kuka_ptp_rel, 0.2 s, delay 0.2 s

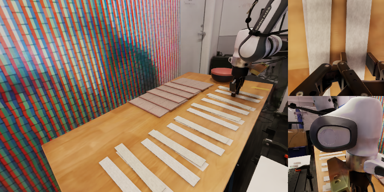R joints -29 20 5 -143 -9 164 -13, 426 -184 13, 0 -2 -100, 5 100 -2, 33. Camera 187 673 396, 71 -56 -43, -65 -76 -9

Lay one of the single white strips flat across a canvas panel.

PTP_REL {A1 -0.58, A2 -0.14, A3 0.46, A4 -0.22, A5 0.34, A6 0.17, A7 -0.43}
GRIP(0.0)
